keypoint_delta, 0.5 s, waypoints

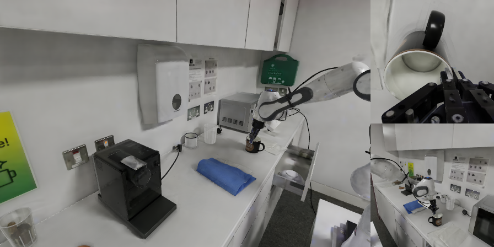R 425 508 1032, -13 98 15, -63 3 -77, 5. Camera 594, 0 35 94, 100 0 0

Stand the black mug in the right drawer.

R499487502495501495502500503
